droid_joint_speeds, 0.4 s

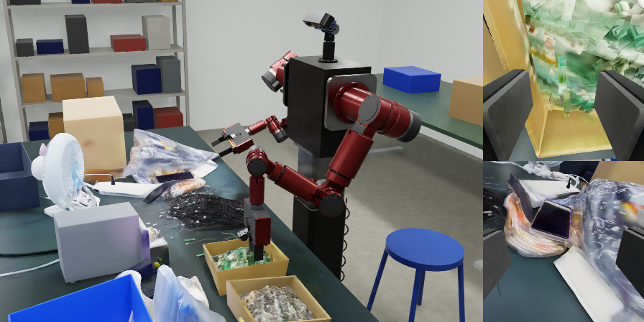R joints 52 -92 78 115 -51 -15 -153, 286 -440 136, 92 -2 -39, 10 -95 29, 78. L joints -115 -93 108 -97 -6 121 -14, 435 402 93, 1 0 -100, -11 -99 0, 44. Camera 945 1676 884, -32 -88 -34, -94 34 0

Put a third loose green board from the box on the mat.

[0.00, 0.00, 0.00, 0.00, 0.00, 0.00, 0.00, 0.01, -0.01, 0.00, 0.00, 0.02, -0.01, 0.00, 0.00, 0.49]
